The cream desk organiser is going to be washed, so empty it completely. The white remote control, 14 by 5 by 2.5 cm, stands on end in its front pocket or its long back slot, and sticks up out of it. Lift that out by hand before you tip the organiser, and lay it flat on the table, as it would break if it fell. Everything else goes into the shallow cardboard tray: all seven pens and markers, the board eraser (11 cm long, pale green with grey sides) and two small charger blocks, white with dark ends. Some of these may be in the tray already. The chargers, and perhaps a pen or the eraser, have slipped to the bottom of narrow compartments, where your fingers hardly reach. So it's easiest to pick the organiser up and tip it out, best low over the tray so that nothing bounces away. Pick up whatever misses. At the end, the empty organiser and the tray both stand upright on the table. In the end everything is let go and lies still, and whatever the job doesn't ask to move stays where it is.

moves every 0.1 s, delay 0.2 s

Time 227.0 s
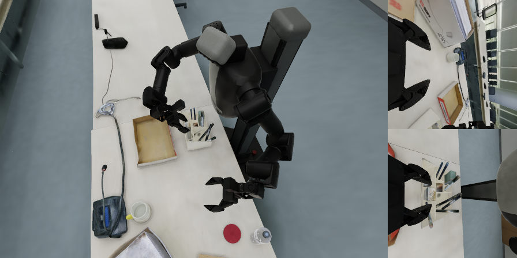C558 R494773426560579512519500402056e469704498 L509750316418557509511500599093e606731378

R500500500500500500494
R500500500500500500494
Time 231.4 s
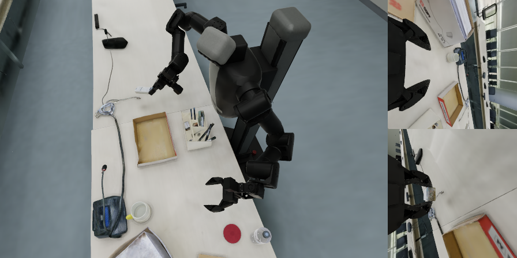C558 R428769496440577523462498407045e488682554 L509750316418557509511500599093e606731378

R499542544506509508500
R500542538505508506500
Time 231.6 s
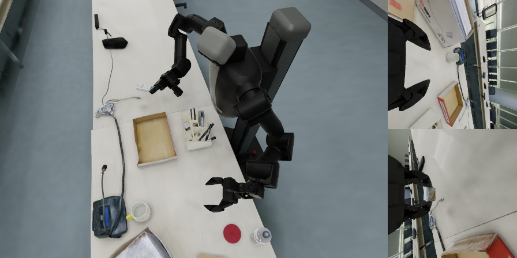C558 R427777507436570531456499410045e490687554 L509750316418557509511500599093e606731378

R500537524503505505500
R501534515503502503500
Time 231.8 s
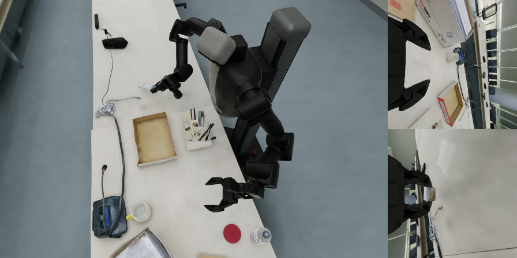C558 R426785516434565538450499414045e490692552 L509750316418557509511500599093e606731378

R501527506
R501521502
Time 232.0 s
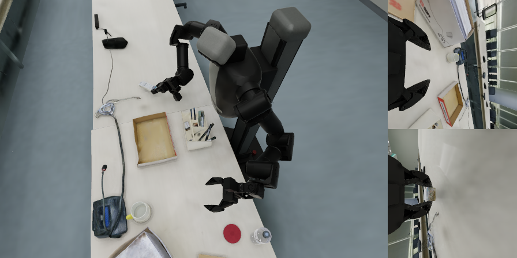C558 R426792520434562541447499415045e489697549 L509750316418557509511500599093e606731378

R500512499
R500506499
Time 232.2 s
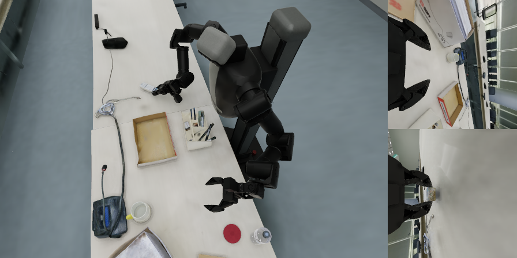C558 R426797521433562542447500415045e489701547 L509750316418557509511500599093e606731378

R499502499e504503501
hold
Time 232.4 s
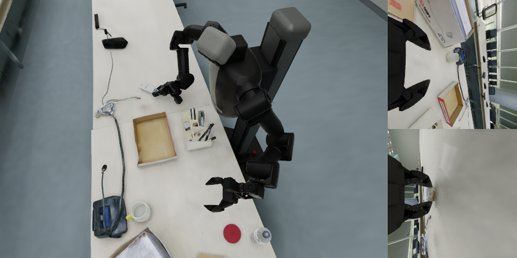C558 R427799521433562542447500415045e489702546 L509750316418557509511500599093e606731378

hold
hold
